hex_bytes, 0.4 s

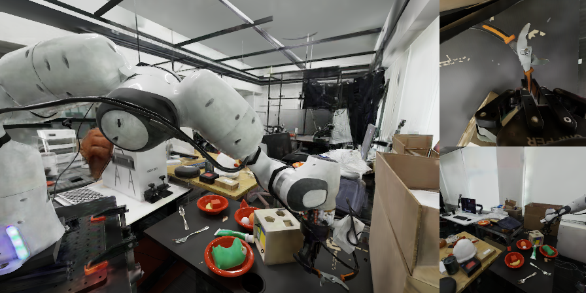R 274 465 457, 1 100 1, -74 1 -68, 14. Camera 548, 0 20 98, 100 0 0

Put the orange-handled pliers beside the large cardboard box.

7FE80790E7FA805803FFF
